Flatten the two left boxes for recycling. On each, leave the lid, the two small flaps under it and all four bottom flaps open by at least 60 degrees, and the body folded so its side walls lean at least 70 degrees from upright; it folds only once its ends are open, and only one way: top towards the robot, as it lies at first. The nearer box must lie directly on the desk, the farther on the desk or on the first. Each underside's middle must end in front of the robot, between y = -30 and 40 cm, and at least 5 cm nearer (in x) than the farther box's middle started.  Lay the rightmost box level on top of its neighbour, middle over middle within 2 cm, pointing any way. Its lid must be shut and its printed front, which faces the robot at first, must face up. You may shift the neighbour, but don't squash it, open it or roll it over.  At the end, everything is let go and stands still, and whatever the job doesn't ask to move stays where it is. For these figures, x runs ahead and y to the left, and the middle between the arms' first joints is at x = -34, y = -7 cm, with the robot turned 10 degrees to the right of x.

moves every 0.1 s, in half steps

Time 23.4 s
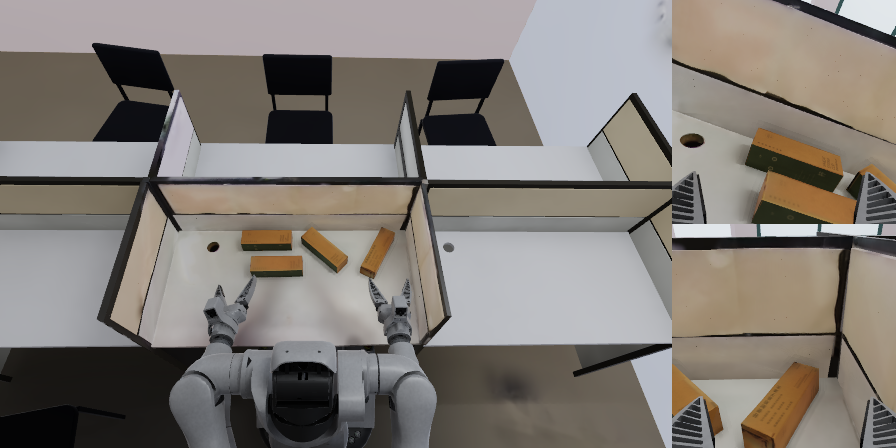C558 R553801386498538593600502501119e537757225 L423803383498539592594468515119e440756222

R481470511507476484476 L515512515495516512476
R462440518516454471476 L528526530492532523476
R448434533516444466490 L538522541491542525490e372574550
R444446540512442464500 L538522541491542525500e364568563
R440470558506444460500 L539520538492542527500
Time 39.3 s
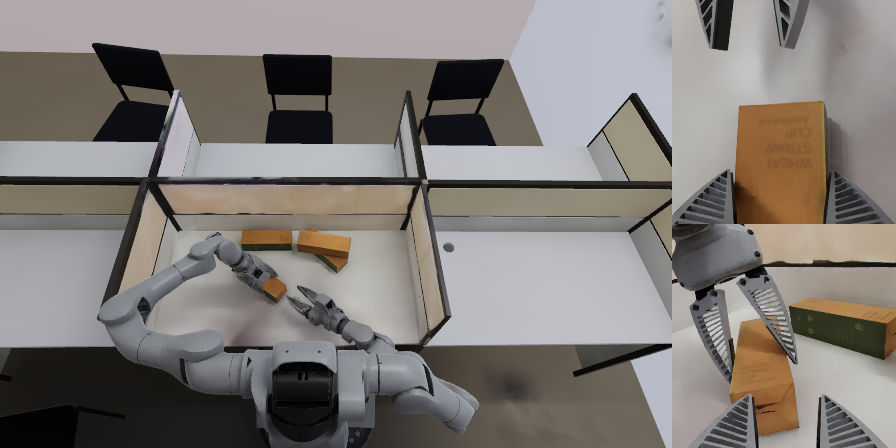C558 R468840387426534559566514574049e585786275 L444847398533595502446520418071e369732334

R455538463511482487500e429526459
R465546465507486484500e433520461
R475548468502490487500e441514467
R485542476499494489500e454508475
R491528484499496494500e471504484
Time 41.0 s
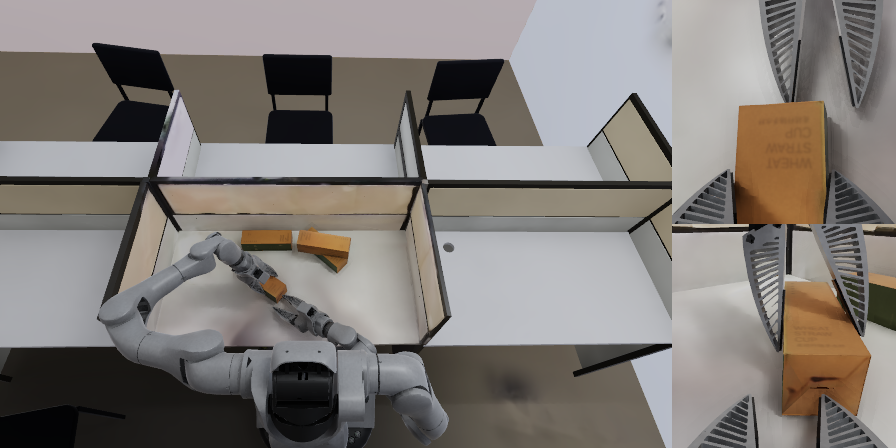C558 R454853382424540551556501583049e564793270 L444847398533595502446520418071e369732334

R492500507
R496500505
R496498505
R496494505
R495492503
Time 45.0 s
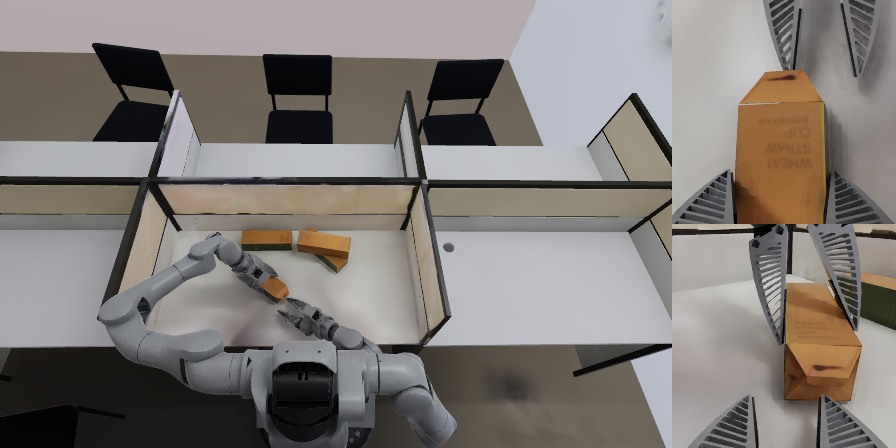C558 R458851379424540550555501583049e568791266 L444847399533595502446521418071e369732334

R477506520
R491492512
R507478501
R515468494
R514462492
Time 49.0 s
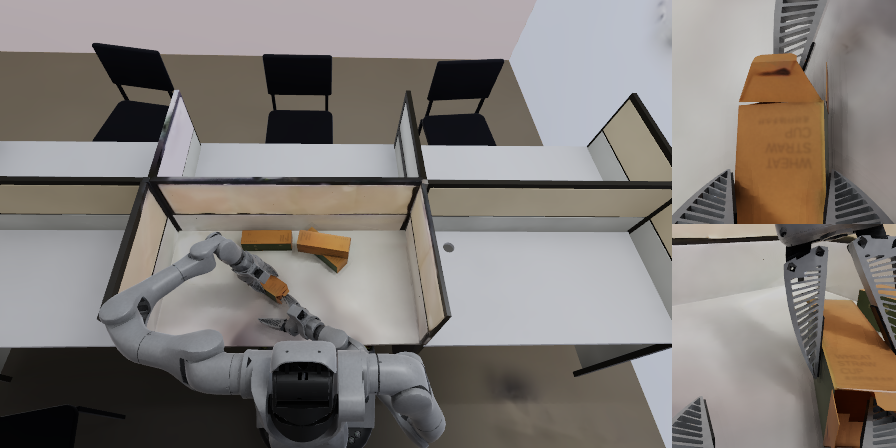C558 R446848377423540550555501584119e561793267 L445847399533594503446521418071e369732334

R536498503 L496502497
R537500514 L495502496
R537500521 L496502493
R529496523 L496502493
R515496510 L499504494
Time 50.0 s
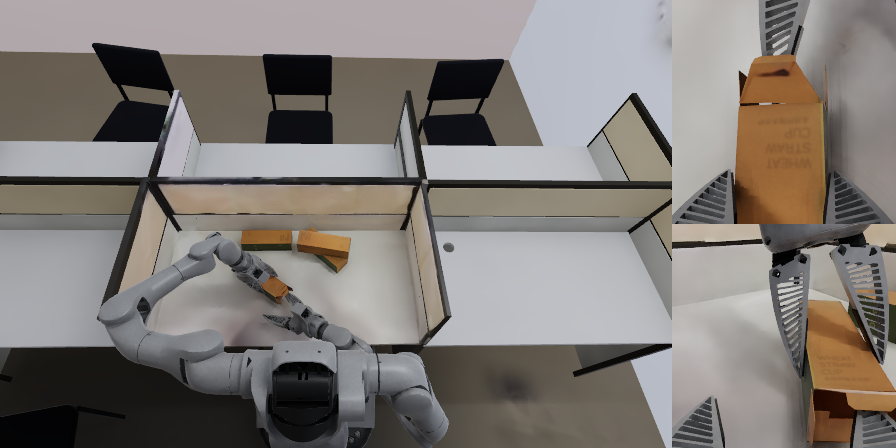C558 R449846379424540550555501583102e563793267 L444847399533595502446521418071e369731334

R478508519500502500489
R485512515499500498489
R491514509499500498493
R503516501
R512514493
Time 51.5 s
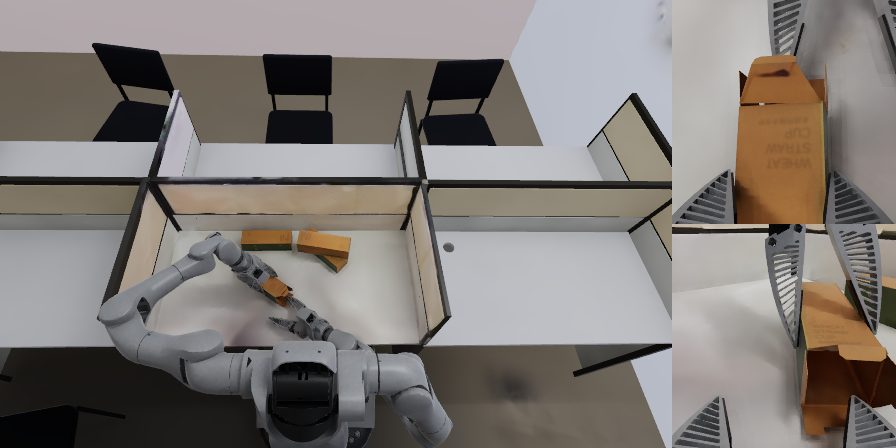C558 R454852377424540551556500583093e565791266 L444847398533595502446521418071e369731334

R559456486497500499507
R565460494
R540480494
R511500487
R502506492
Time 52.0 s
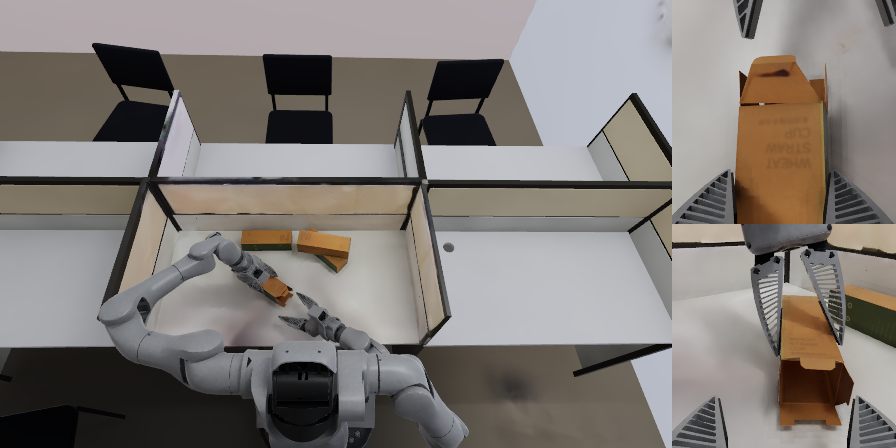C558 R464844376424540551556499583099e574787262 L444847398533595502446521418071e369731334

R502504495
R503506496
R503506496
R503504496
R502504499
hold
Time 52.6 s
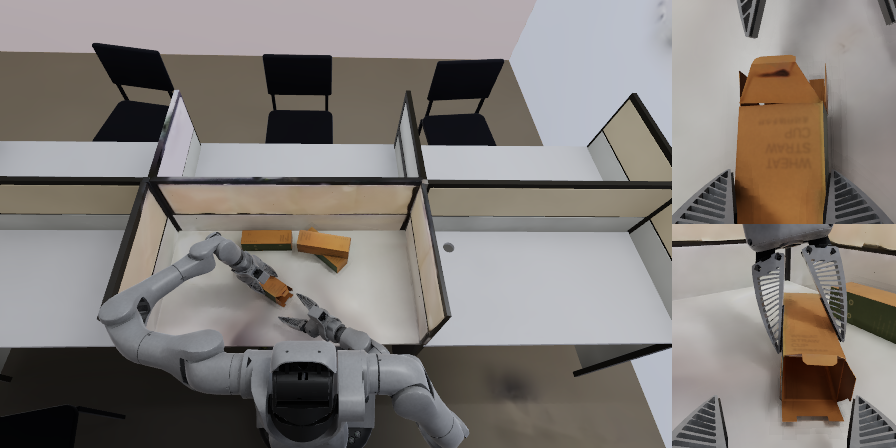C558 R464844375424541551556500583099e574787262 L444847398533595502446521418071e369731334

hold
hold
R498456522 L500500500500500500525
R494412542 L500500500500500500525
R464426568498500496500 L488462502500500500515
R441468583495500491500 L474422503
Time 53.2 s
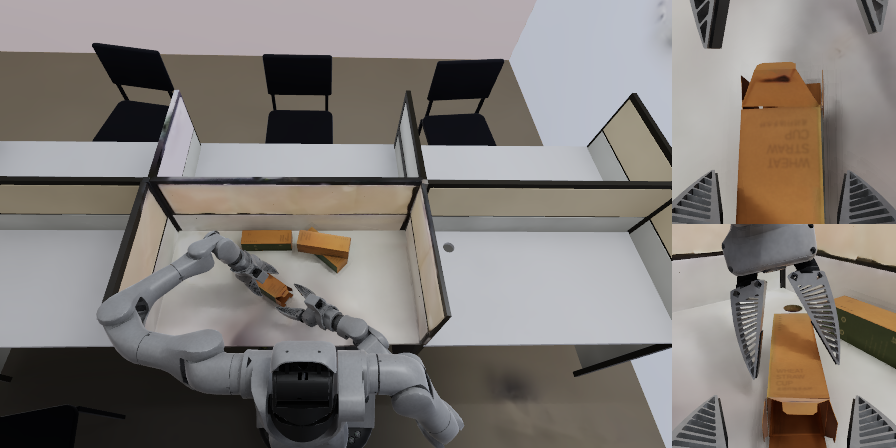C558 R462835381425543550556501583099e572790267 L444845398533594501446520418094e369730333

R417484589495500487500 L442428518498494496500
R409490589493500483500 L416454526494486494500
R407496588495502487500 L400476539488474491500
R405500589501502493500 L401486545483466486500
R410526577 L403492549481464483500
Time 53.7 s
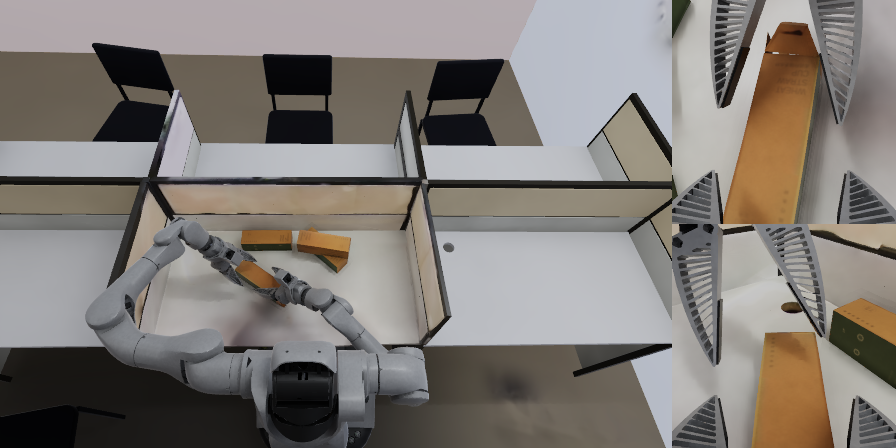C558 R437838401430555545555502583099e548799296 L423833405542591499465515408094e366724329

R418548568 L407494551480462481500
R442540548 L445498533488478491500
R465520533 L483500514496494497500
R485506518504500498460
R493496508504500498460
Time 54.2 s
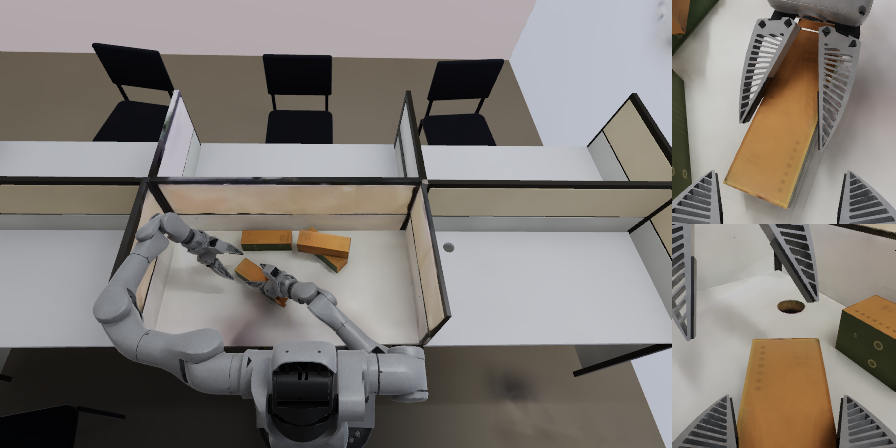C558 R427846408430555546556502583082e539798304 L413833410548588498478510403094e368726333

R498494505503500501460
R500498504502500499460
R499498503502500499460
hold
hold
hold
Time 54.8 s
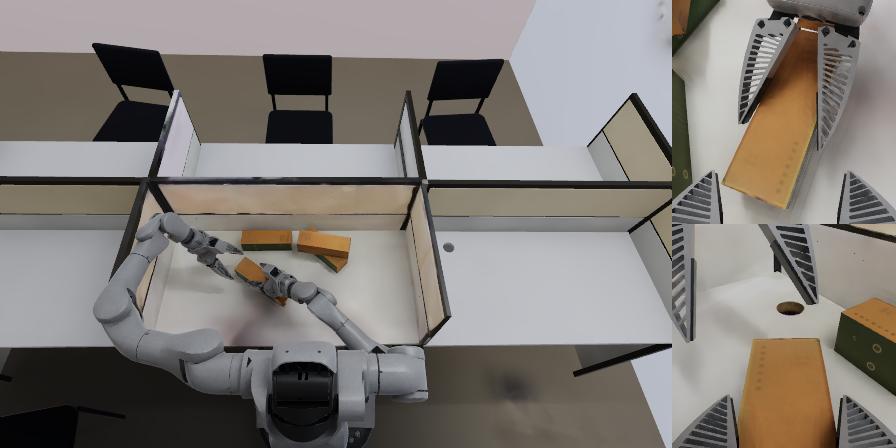C558 R427846409430555546556501583081e539798304 L413833410548588498478510403094e368726333

hold
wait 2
R531488485500496500490 L514506492498500501488
R561478469500492500490 L527510483496500500488
R582492455500478500490 L531512481496500500494
R585506447497462499490 L531514481493498499500
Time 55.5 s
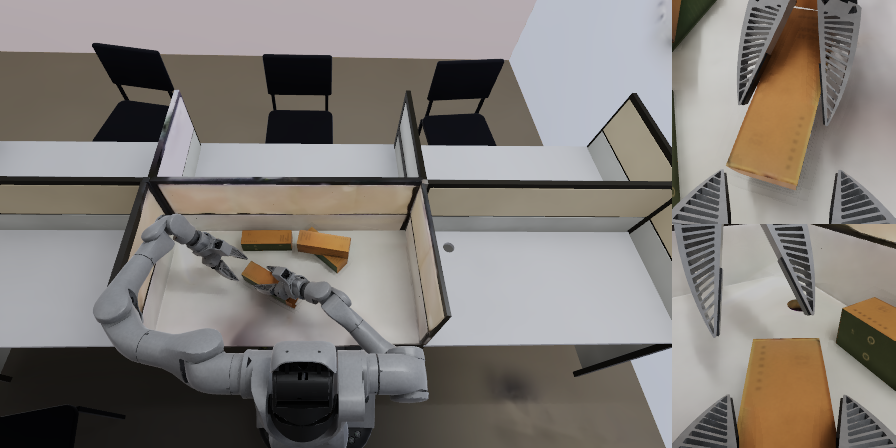C558 R438843402425554538545501589081e551798303 L418834407548588495478507403081e368727333

R586508457499456498490 L532514483493498499500
R580502467502454499490 L533514482493500499500
R555510484502472499490 L535512481
R532512501502492499490 L535512481495500498500e502492508
R510508497 L532514480493498499500e504492511
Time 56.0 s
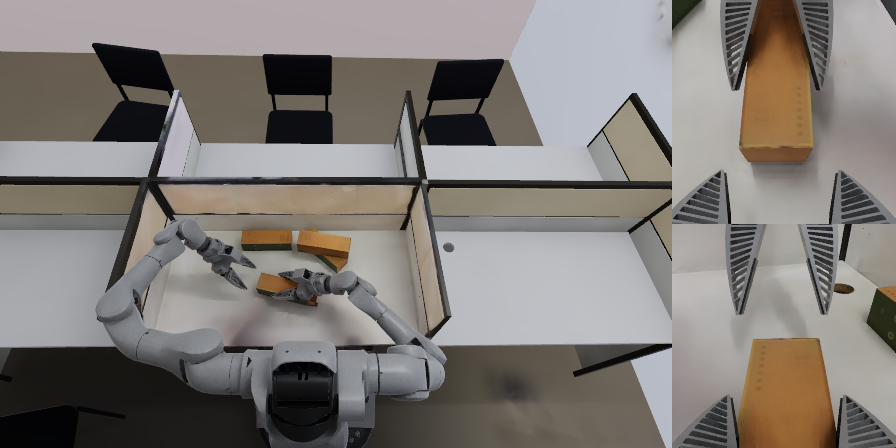C558 R451845396419555519523500597081e568795310 L427839401549587489478500403081e369728335

R503504496 L531500499497498499500
R500504496 L521500500
R499504494 L507502501
R499502494
R499502494
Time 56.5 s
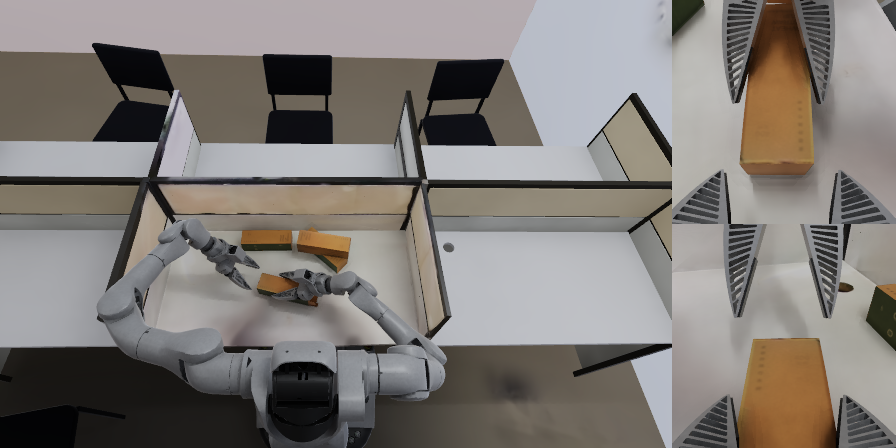C558 R451846396419555519523500597081e568795310 L430838401549586488478500402081e369727336

R499502494
R499502494
R500502496
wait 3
L519518497500500500495
L537534493500500500495
L532536492499502503495
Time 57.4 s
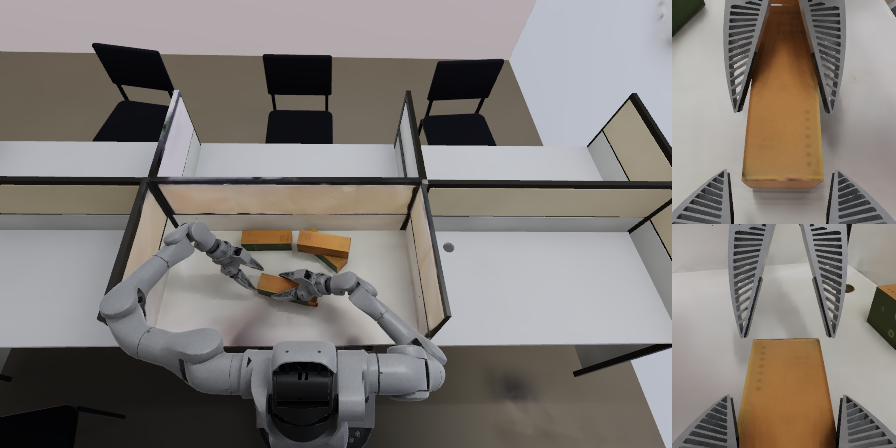C558 R451846396418555519522500597081e568795310 L434842400549586489478500402076e370729337

L517530493
L505516497500500500495
L499508498500500500493
L496502502501500502493
L498500501501500502493
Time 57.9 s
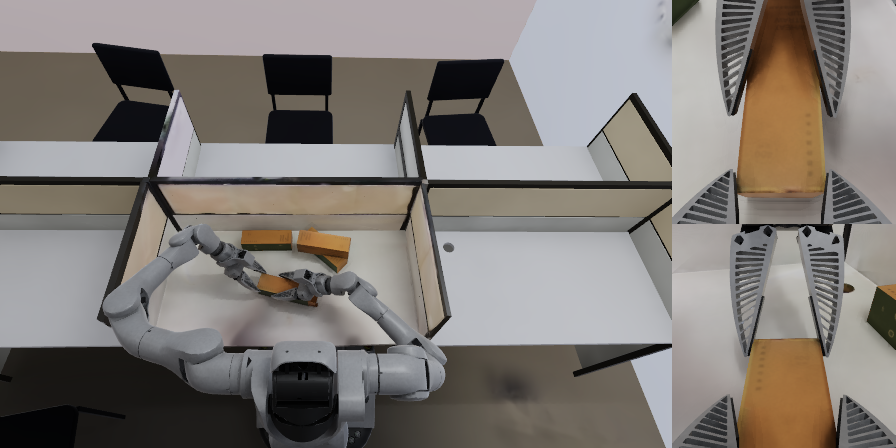C558 R451846396418555519522500597081e568795310 L436845400549586489478499402068e371730338

L498500501500500500493
L498500501500500500495
L498500501500500500495
L488502502500500500507
L477502504
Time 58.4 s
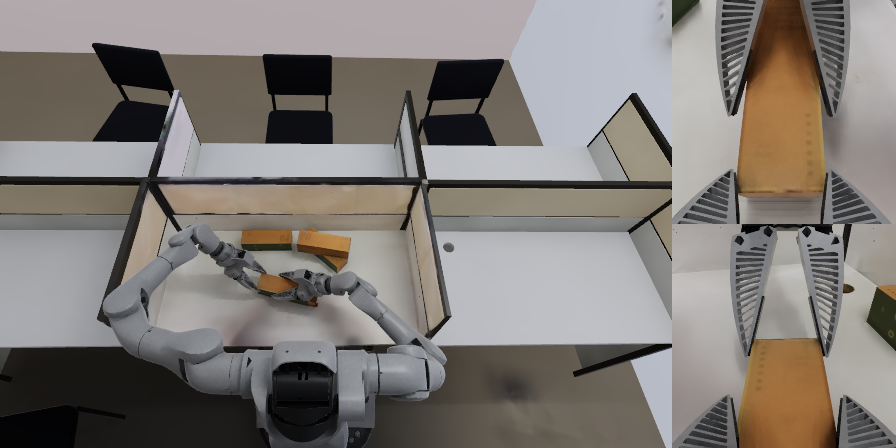C558 R451846396418555519522500597081e568795310 L436845400549586489478499402067e371730338

R501502497 L462508510
R503504496 L449514512
R505506497 L440526515e507496512
R505506497 L453528510e510498518
R504506498 L464530509
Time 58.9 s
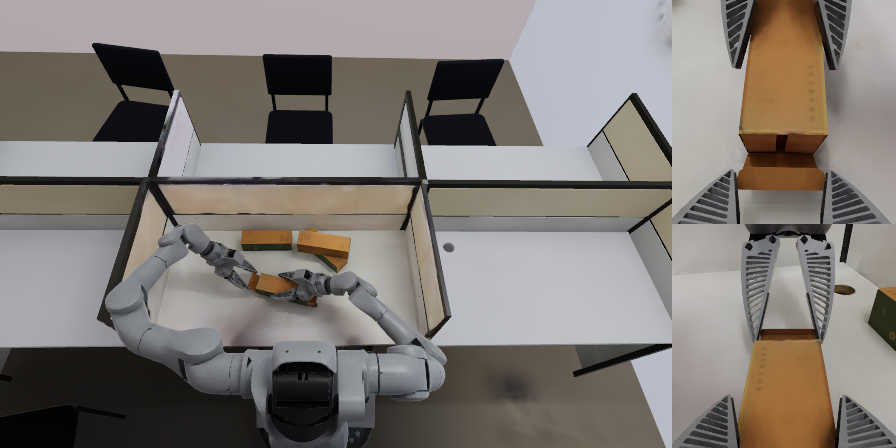C558 R451846396418554519522500598080e568795310 L426849402549587489479500402066e372730340

R504504498 L472532506
L477534504
L483532502
L493520499500502500522
L498510496500502500522
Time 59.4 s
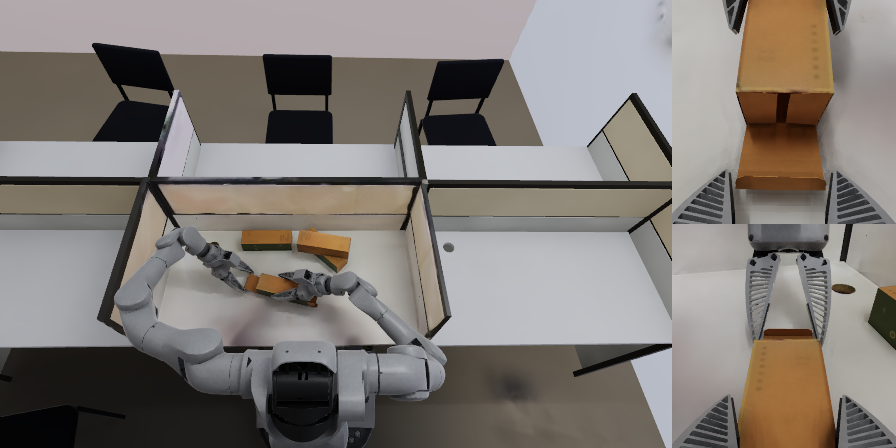C558 R451846396418554519522500597080e568795310 L421855404549586489478500402074e375734343

L498504496501500502513
L497502499
L496502497
L495502498
L497502499
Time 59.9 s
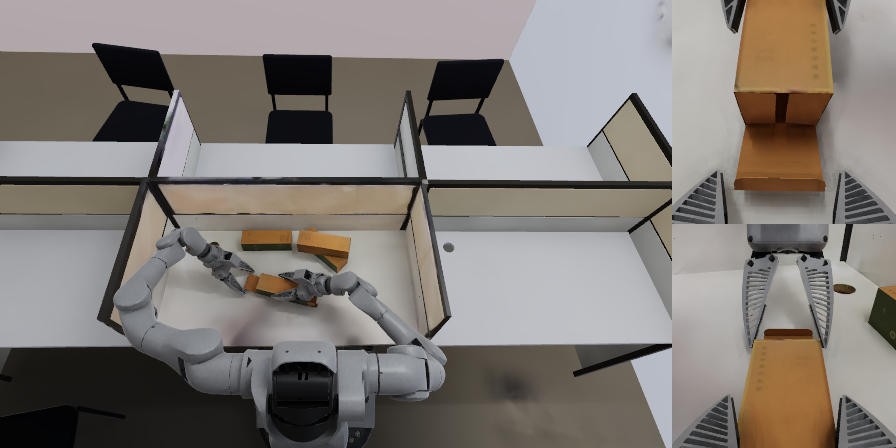C558 R451846396418554519522500598080e568795310 L421855403549587489478500402086e375734343

L510476506500500500533
L524450510500500500533
L536460537500496500518
L542484559499492498500e529494541
L548498567501492497500e540502551
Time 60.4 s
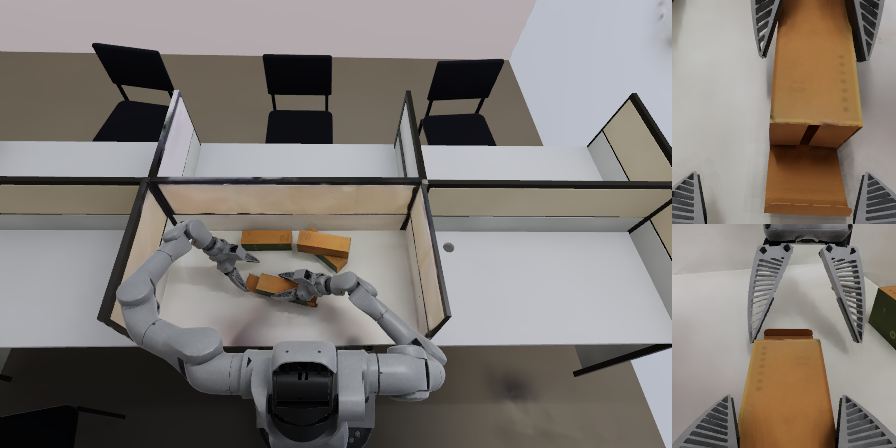C558 R451846396418554519522500598080e568795310 L427851410549587489481498402118e377732346

L550494578504490498500
L535496547502494499500
L517496518
L506496506
L502496504
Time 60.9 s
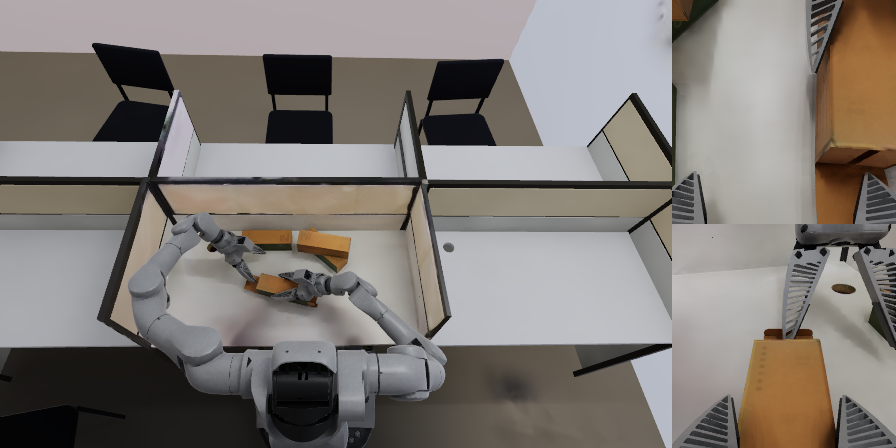C558 R451846396418554518522500598080e568795310 L432851417549587492485499401118e382733352

L504496503
L504496503
L504496503
L502498504
L501498502
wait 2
L512506500
L523514501
L529514495
L526512490
L511508478
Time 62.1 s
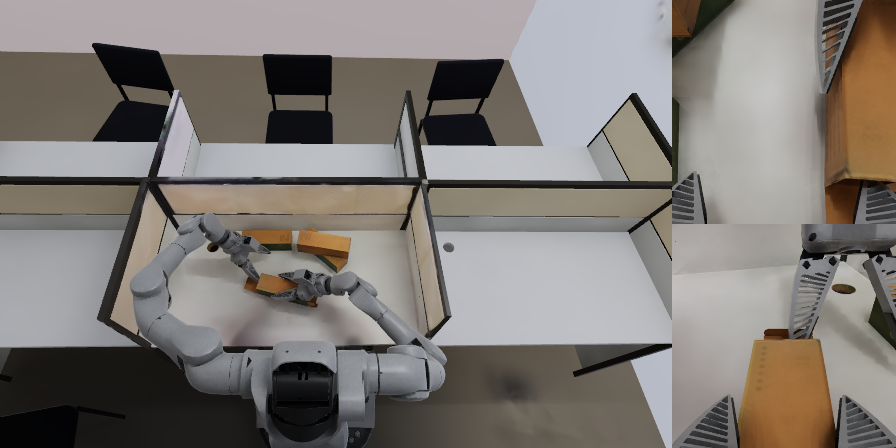C558 R451846396418554518522500598080e568795310 L438852418550587493485500401119e382733352

L499508469
L494508472
L491506484e497488499
L483508489e503488505
R502502504 L472504495
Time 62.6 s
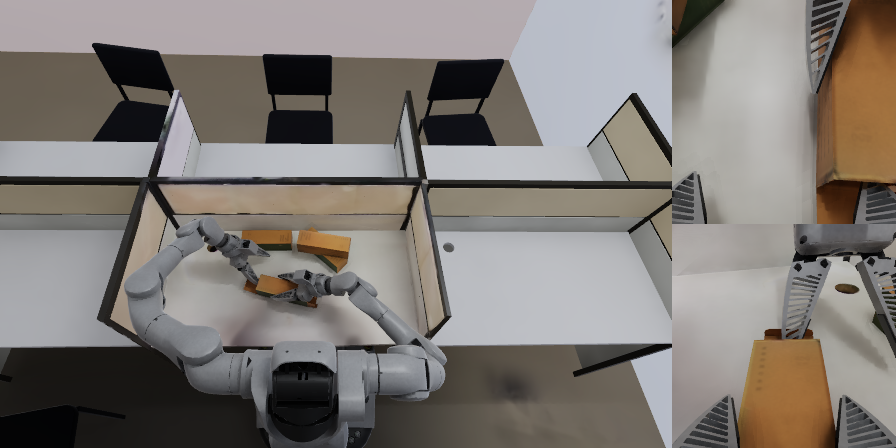C558 R451846395418554517521501598080e568795310 L436852415550587493485501401118e380731351

R503502505 L470504491
R504502507 L474504487
R504502507 L474500482
R503502505 L474496478
R503502505 L465482490
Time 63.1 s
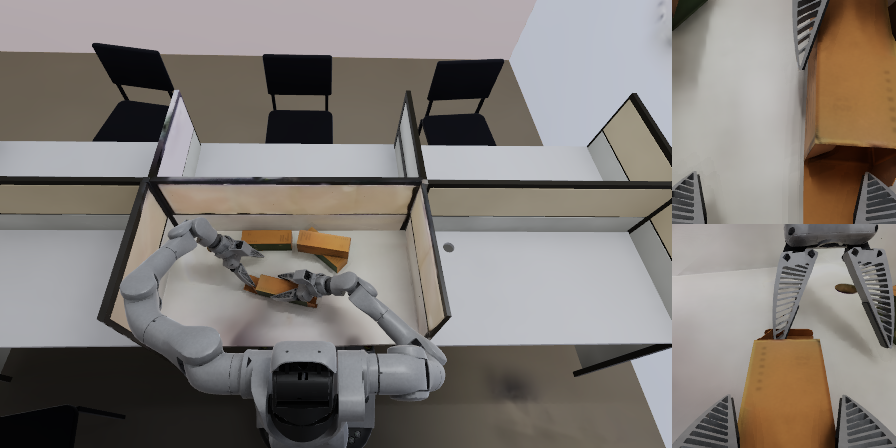C558 R451846395418554517521501598080e568795310 L431852414549587493485500401118e379730349

R503502505 L454470503
R504502507 L462472498
R504502507 L474480482
R503502505 L483492436e463470454
R503502505 L485502399e448466426
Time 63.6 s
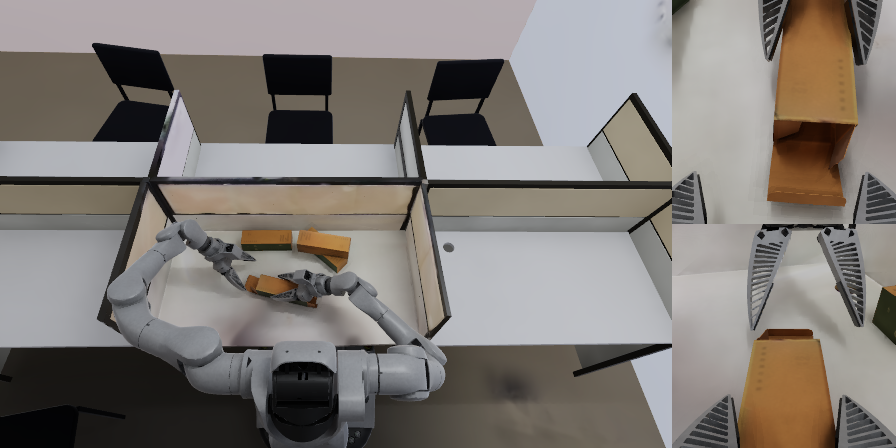C558 R451846395418554517522501598080e568795310 L424847405550586492484499401118e373726342

R503502505 L505508385499486487500
R503502505 L521528368497474474500
R503502505 L535540389495484482500
R503502505 L546538429497496495500
R503502505 L548524467
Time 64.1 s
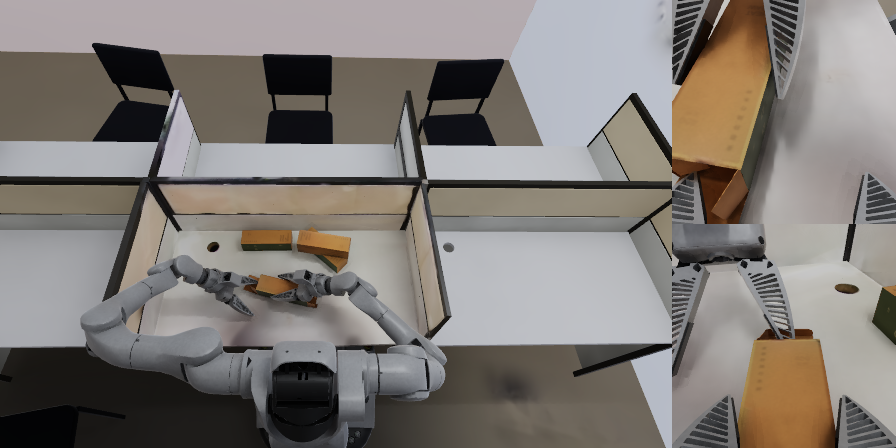C558 R451846395418554518522501598080e568795310 L433852384560580499496501400119e365725326

R504502507 L537516480
R504502507 L526510486
R503502505 L520508487496504500500
R503502505 L500500500500500500500
R503502505 L500500500
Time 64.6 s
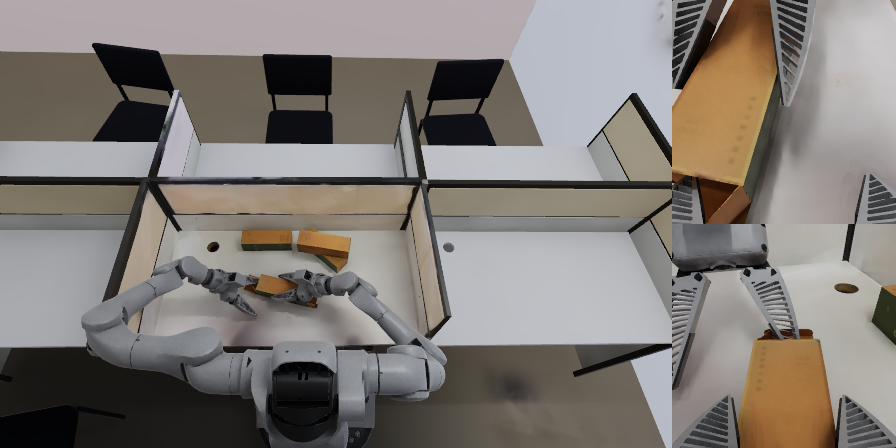C558 R451846395418554518522501598080e568795310 L435853385559581500498501400121e365725327

R503502505 L497500490
R503502505 L498502488
R503502505 L499504489
R503502505 L500504491
R503502505 L501504493
R503502505 L501504493
R503502505 L499504494
R503502505 L499504494
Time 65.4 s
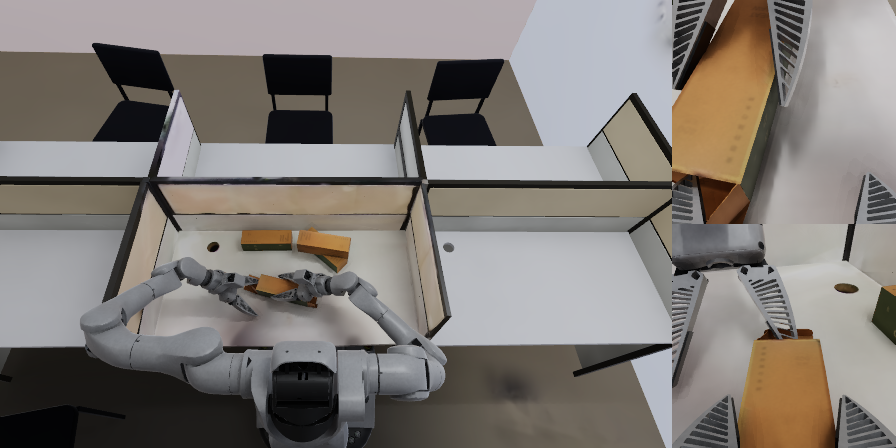C558 R451846395418554518522501598080e568795310 L434853385560580500498502400120e365725326

R503502505 L489502488
R503502505 L477502483
R503502505 L471502472
R503502505 L468502470
R503502505 L472500465
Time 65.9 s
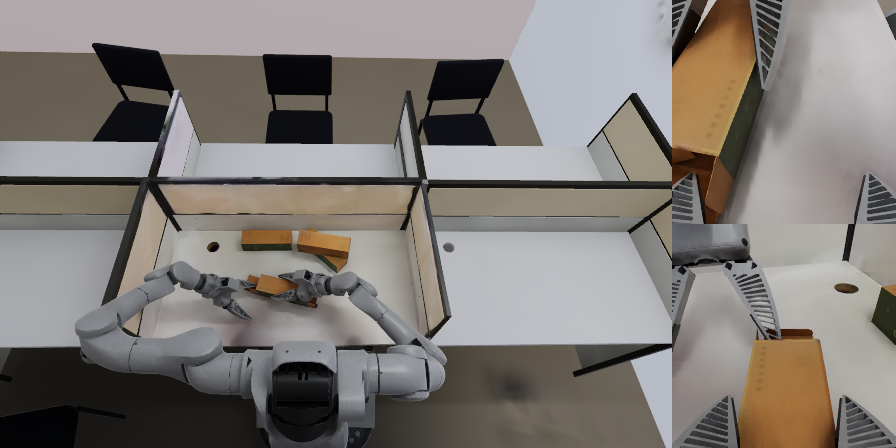C558 R451846395418554518522501598080e568795310 L430854378560580499498500400120e364723323

R503502505 L478500464
R503502505 L484482509506500503500
R503502505 L491472534510500501500
R503502505 L508476560507502501500
R503502505 L519496551498506501500
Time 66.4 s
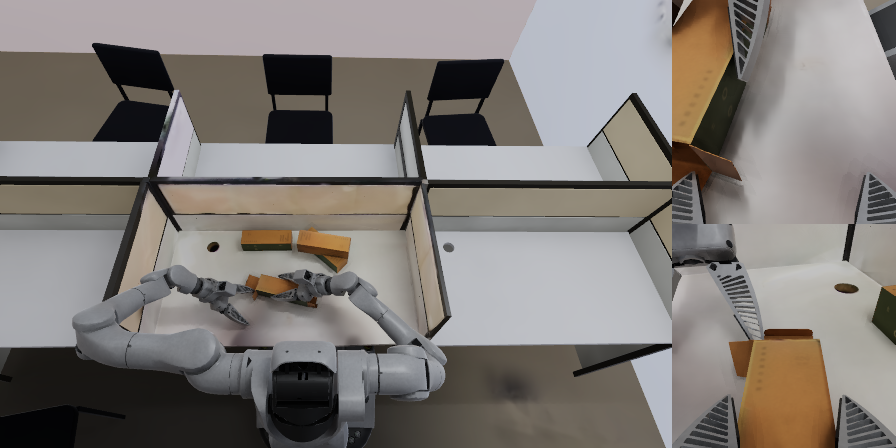C558 R451846395418554518522501598080e568795310 L428853376560580498497500400120e364720324

R503502505 L515500531497506499500
R503502505 L504502507e510496526
R503502505 Le504494511
R503502505 L501492515
R503502505 L501496511
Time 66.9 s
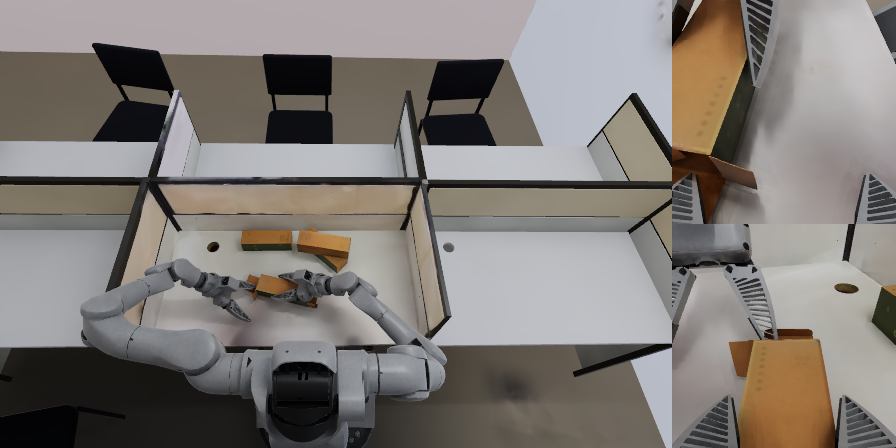C558 R451846395418554518522501598080e568795310 L430853380560580495494499400120e367719331

R503502505 L500498504
R503502505
R503502505
R503502505
R503502505
R503502505
R503502505 L510504501
R503502505 L518506504
R503502505 L529508498
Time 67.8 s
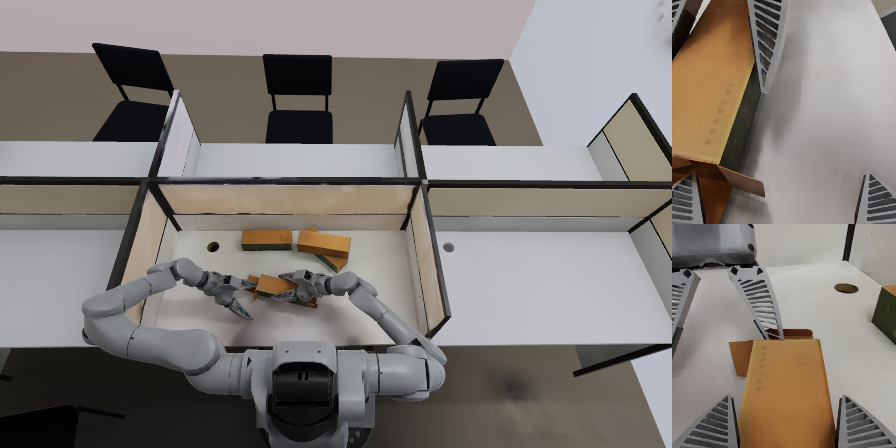C558 R451846395418554518522501598080e568795310 L431853381560580496495499400120e367719332

R503502505 L536508494
R503502505 L528506496
R503502505 L515504503
R503502505 L507502512e513492525
R503502505 L504502520e516490530
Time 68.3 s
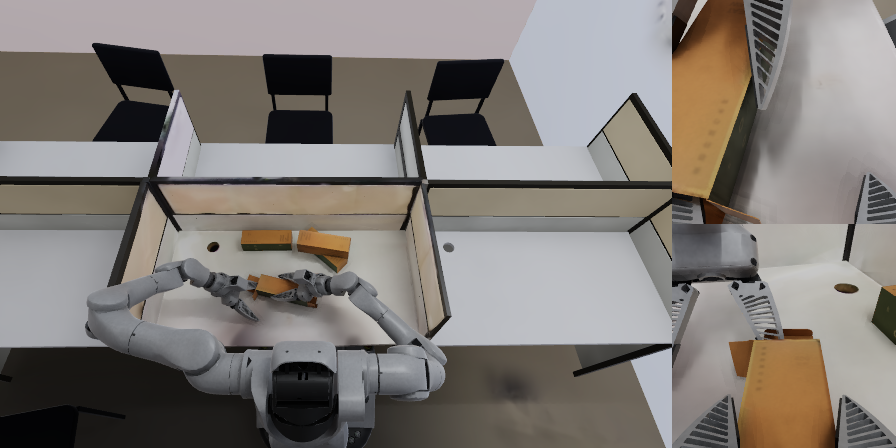C558 R451846395418554518522501598079e568795310 L437855382560580495495498400120e369719336

R503502505 L501494527
R503502505 L497498511
R502502504 L488498507
L479498507
L477498513
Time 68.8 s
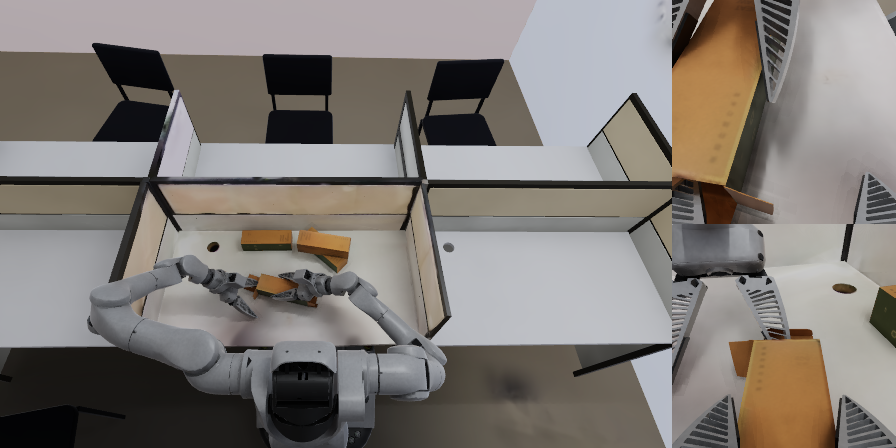C558 R451846395418554518522501598079e568795310 L434855384560580495494498400119e370719339

L477498517
L480498522e510494518
L484498525e513494523
L489486534
L496478534
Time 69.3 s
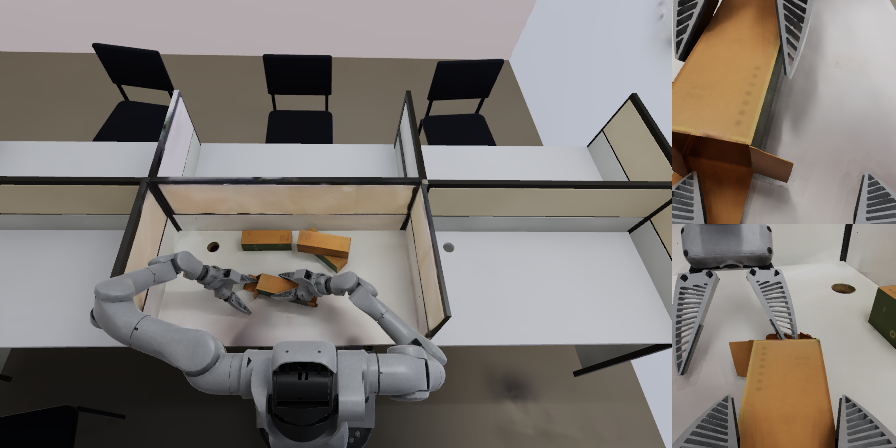C558 R451846396418554518522501597079e568795310 L429854388560580496495498400119e372718341

L502460529
L496454514
L494438501
L490428490
L492454493
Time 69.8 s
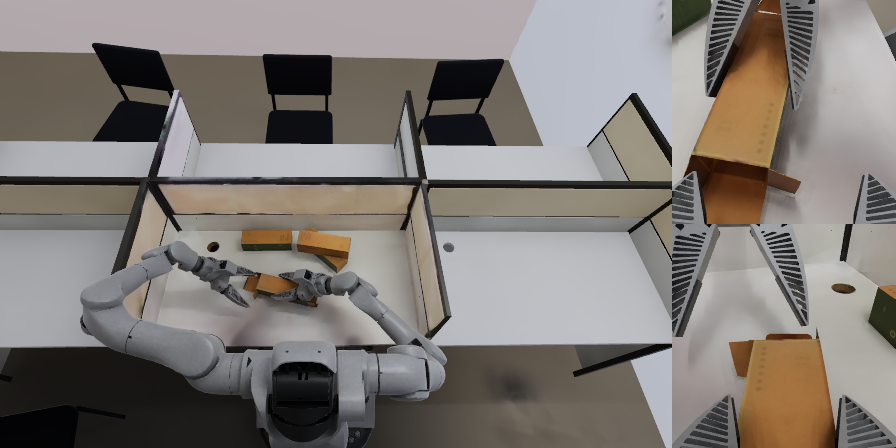C558 R451846396418554518522501597079e568795310 L429841390560580496495499400119e369712336

L495482503
L496500497
L497504495
L497504495
L497504495
L497502495
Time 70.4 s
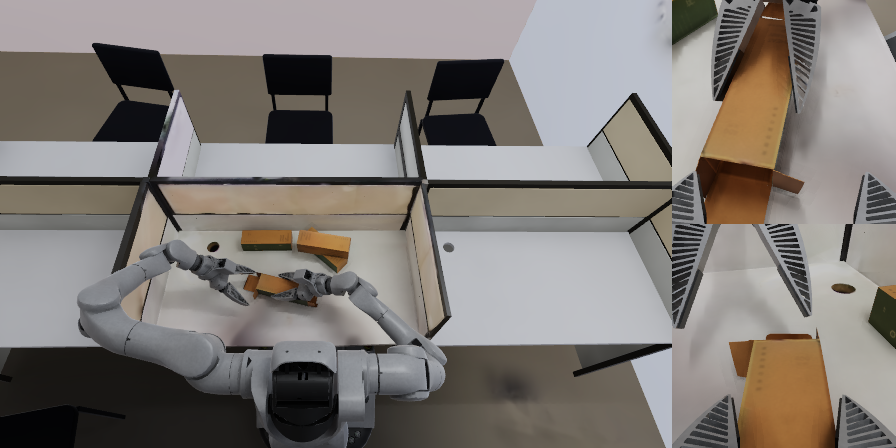C558 R451846396418554518522501597079e568795310 L428840390560580496495499400119e368712335

L498502496
hold
hold
L520504519
L537506539
L545514553
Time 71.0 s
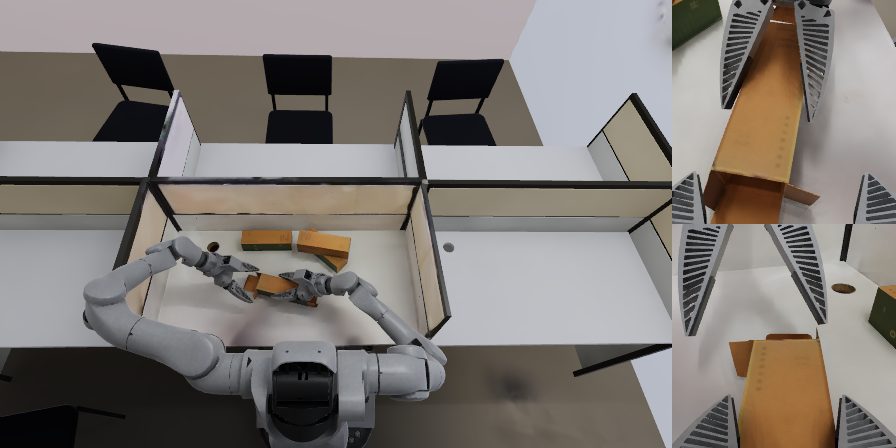C558 R451846396418554518522501597079e568795310 L432840393560580496494499400119e370712338

L542524552
L528532535
L516536521
L494524515
L482508512
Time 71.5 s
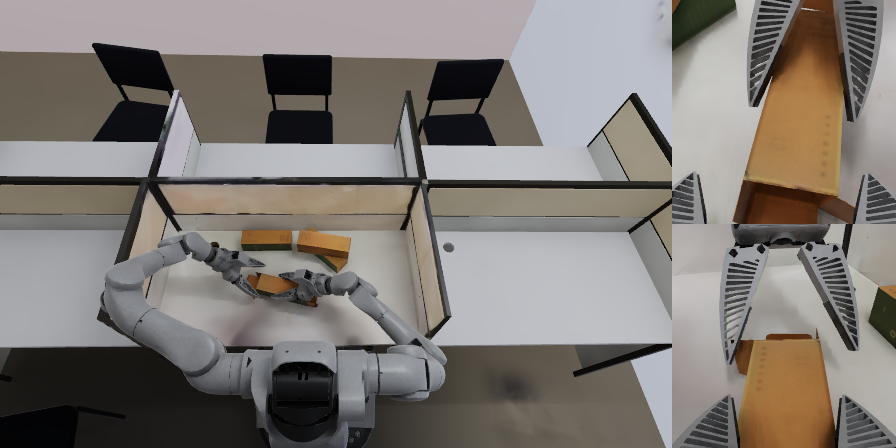C558 R451846396418554518522501597079e568795310 L436847401559580496494499400119e377716349

L476500515
L479498516
L484498516
L488498516
L494496515
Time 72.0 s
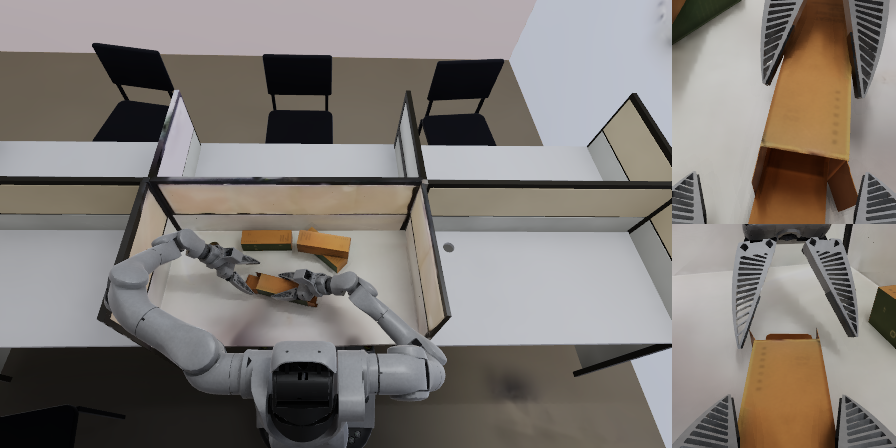C558 R451846396418554518522501597079e568795310 L430848405559580495494499400119e378718350

L499496510
L497466506
L492436507
L493450508
L496480509e488492486
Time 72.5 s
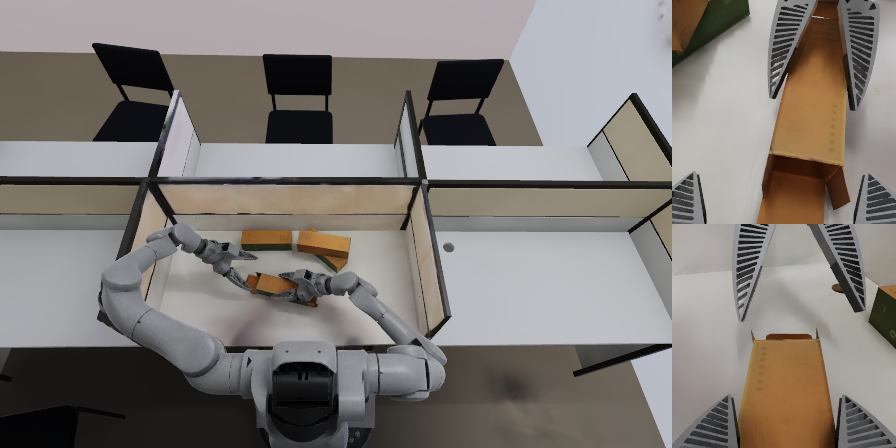C558 R451846396418554518522501597079e568795310 L429840406560580496494499400119e377714348

hold
L500504496
hold
hold
hold
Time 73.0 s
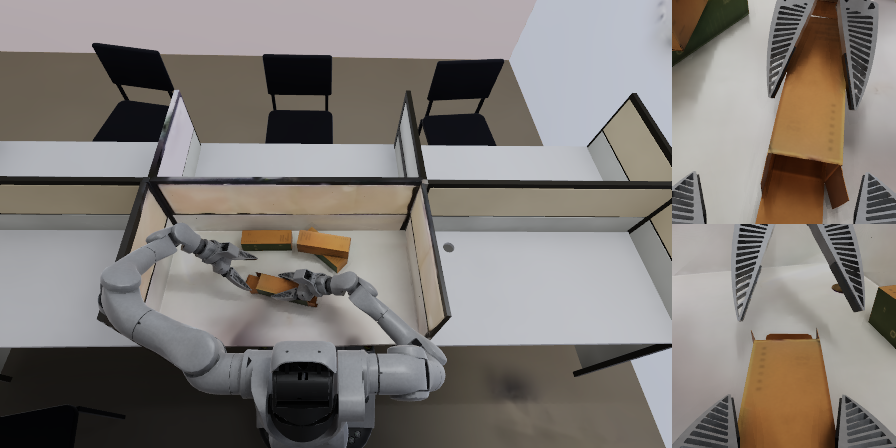C558 R451846396418554518522501597079e568795310 L428840405560580495494499400119e376715347

hold
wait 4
L499480532500500500476
L499460564500500500476
R479490475500498500490 L505466584502500504490
R458478452500496500490 L509486586504500507500
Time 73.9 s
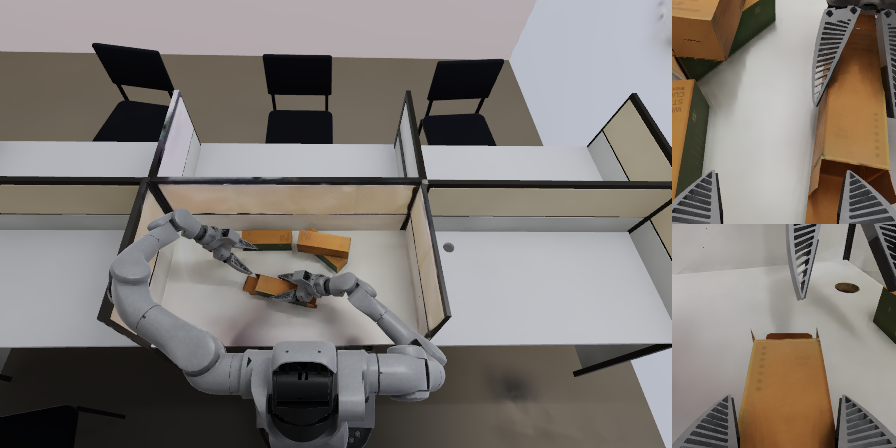C558 R449845393418555517521501598079e568795310 L428834419558581497495500400093e382713354

R438482433501486502490 L524496585508496514500
R433488432503478501490 L535500584510492522500
R434490434503472501490 L545496582515492528500
R434490438504470503490 L551494581520492532500e528456517
R454494466504482503490 L558492577522490536500e537456521
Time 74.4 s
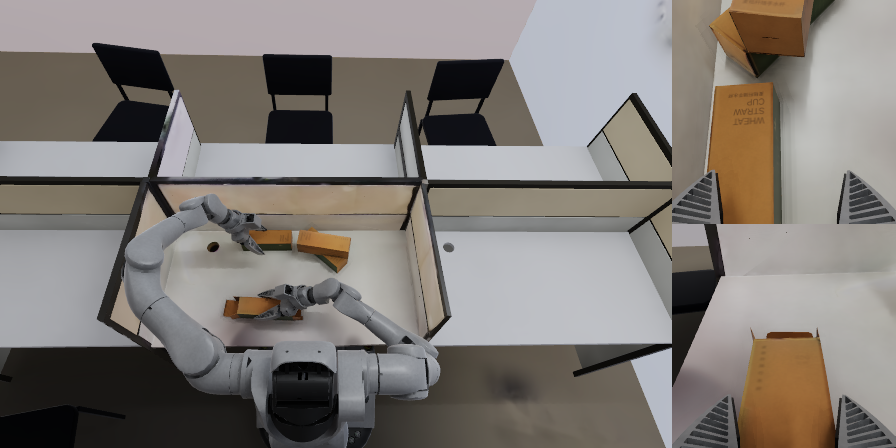C558 R435846375417556501503502600079e564795312 L436835438541591510501511401093e390707360

R476498493504494503490 L561496569521488539500
R488498502504498503522 L539496538513496523500
R500500500500500500522 L500500500500500500500
R500500500500500500520 L500500500500500500500
R499494503 L505502502
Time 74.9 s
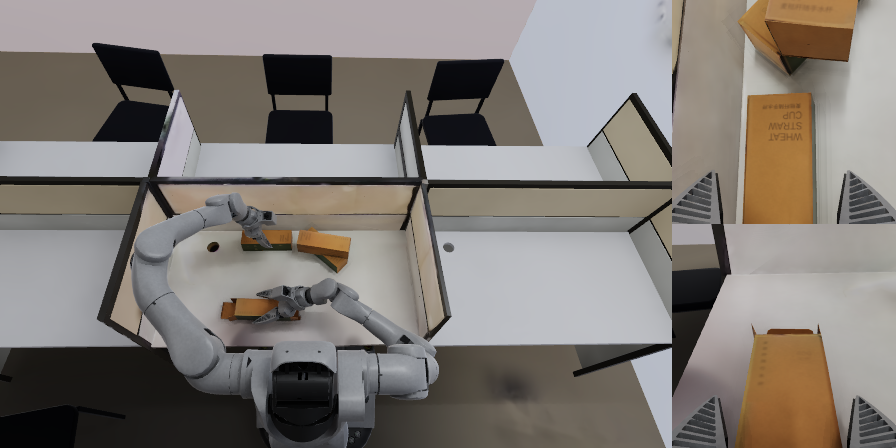C558 R433847373417556499500502600099e563795313 L442835447525595521504520402093e396703364

R496492502 L512498500
R496492502 L503496501
R496492502 L501496502
R496494502 L501498502
R496494502
R498496501
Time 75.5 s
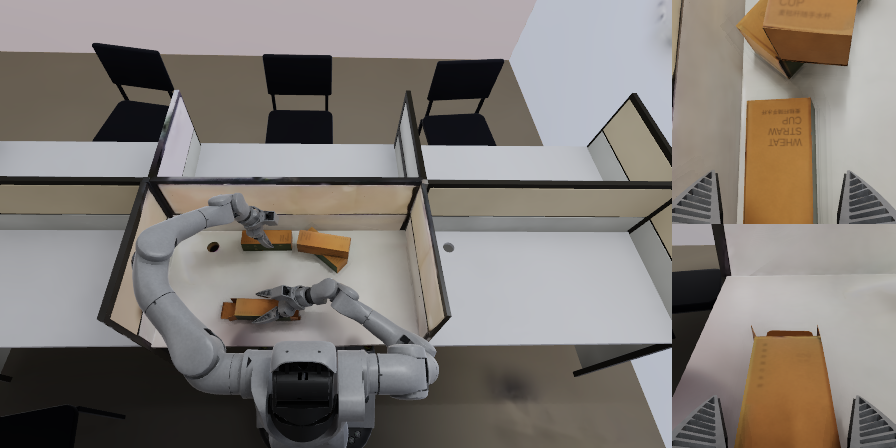C558 R433846373417556499500501600099e562796312 L443834447525595521503521402093e397702364

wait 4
R496468500500514500500
R492436502500528500500
R500456496496536497469
R510482497496540493469
R515496499495542491460
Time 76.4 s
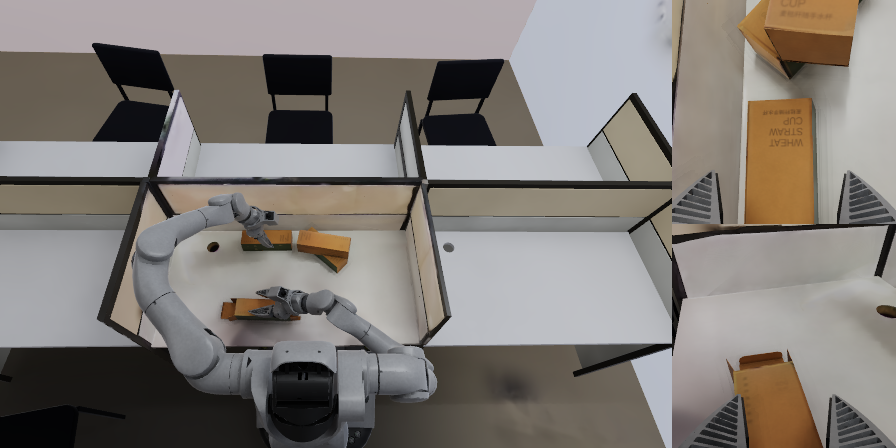C558 R433836376420557519524501597065e560798302 L443834447525595521503521402093e397702364

R514494501496542493473
R514494501496542493460
R511492496494540494471
R505506502495524496487
R499518507497508499500
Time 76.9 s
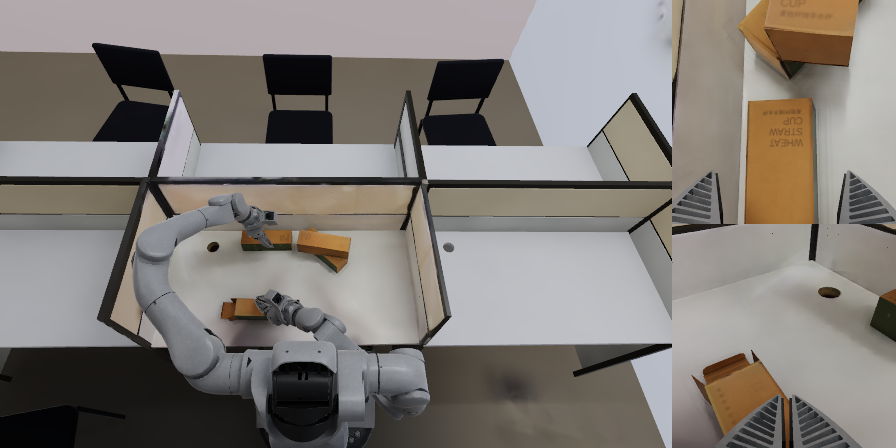C558 R436835378433561542554501584005e546799284 L443834447525595521503521402093e397702364

R502528517
R502526520
R499522507
R499516498
R501514481
